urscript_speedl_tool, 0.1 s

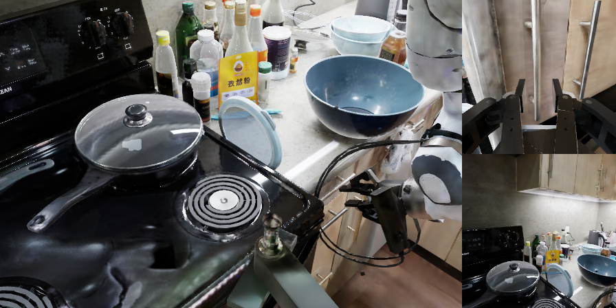R 277 724 737, -58 56 59, 38 83 -41, 34. Camera 667, 0 63 78, 100 0 0

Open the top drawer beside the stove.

speedl(in_tool([-0.004, -0.003, 0.057, 0.00, 0.00, 0.00]), a=5)
rq_move(153)
